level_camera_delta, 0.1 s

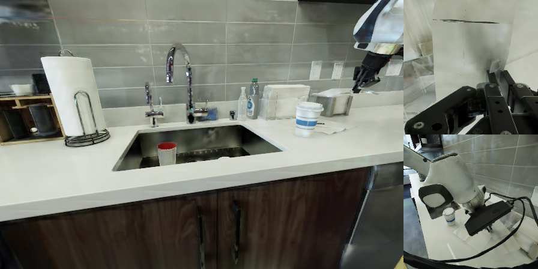R 706 70 765, 6 89 45, -13 45 -88, 11. Camera 231, -1 32 95, 100 4 0

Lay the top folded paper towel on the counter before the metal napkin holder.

R541530495500506500489
